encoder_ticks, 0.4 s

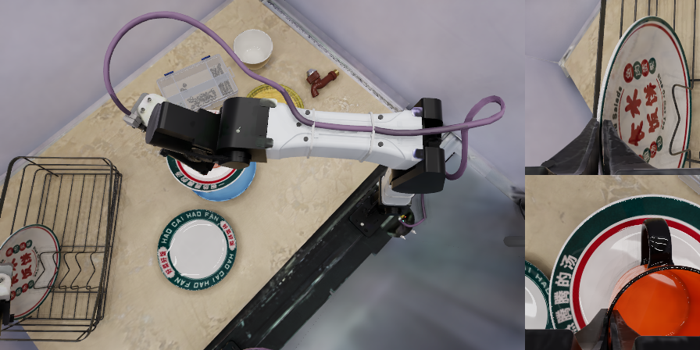R joints 41 107 104 -50 11 15, 368 -19 208, 57 24 -79, 37 -93 -2, 4. L joints 22 89 64 -5 34 62, 448 416 210, 88 -24 -42, -47 -61 -64, 4. Camera 139 -1 767, 18 -16 -97, -69 -72 -1
2512,3267,3236,1475,2173,2224,4,2304,3059,2780,1986,2435,2756,4

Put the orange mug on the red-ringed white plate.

2512,3269,3242,1477,2168,2222,36,2304,3060,2779,1987,2436,2755,29
